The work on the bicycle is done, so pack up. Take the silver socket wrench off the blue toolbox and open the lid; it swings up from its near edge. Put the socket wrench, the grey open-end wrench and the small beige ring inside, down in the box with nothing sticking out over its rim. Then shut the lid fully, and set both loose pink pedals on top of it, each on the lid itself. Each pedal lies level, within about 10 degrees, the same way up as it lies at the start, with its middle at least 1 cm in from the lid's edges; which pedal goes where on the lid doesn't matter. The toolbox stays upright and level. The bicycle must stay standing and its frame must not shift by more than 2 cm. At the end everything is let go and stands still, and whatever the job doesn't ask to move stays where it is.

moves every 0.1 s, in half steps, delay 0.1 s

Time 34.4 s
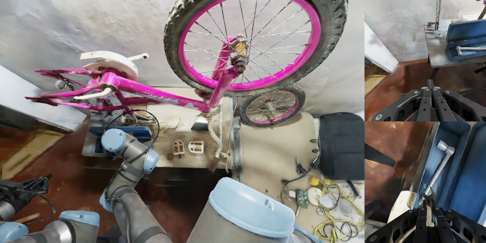C574 R433712278492599507470490595012 L346697244510579560599500483000

R438494505501514506490
R486502498
R500504498
hold
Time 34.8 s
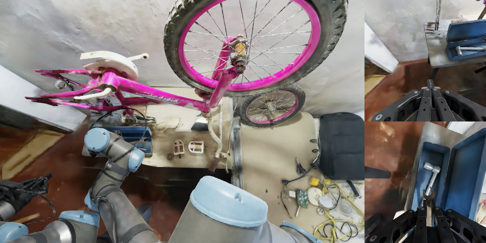C574 R421710280488599509480489597012 L346697244510579560599500483000

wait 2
R502512498
R502520498
R502526498
R500526500
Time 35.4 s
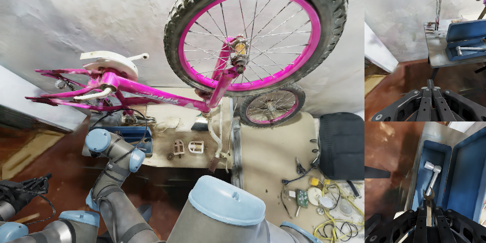C574 R421713279488599509480489597012 L346697244510579560599500483000

R500528500
R500528500
R500526500
R500526500
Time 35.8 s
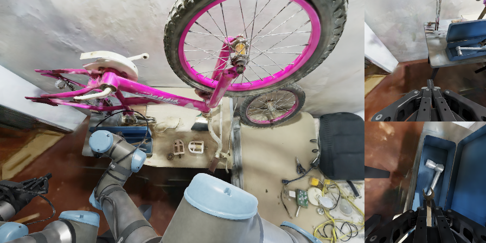C574 R421717279488599509480489597012 L346697244510579560599500483000

R500526500
R500526500
R498522500
R498518500
